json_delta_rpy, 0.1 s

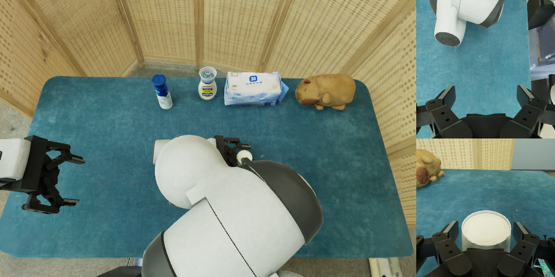R 445 -216 53, 2 -94 -34, -100 -2 0, 78. L 326 236 298, 1 -42 -91, -100 -3 0, 85. Camera 217 -56 846, 36 -2 -93, -2 -100 2

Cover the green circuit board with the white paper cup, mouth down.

{"right": {"position": {"x": 0.1, "y": 0.3, "z": 0.6}, "rotation": {"roll": -0.1, "pitch": 0.1, "yaw": 0.2}, "grip": 0.64}, "left": {"grip": 0.99}}
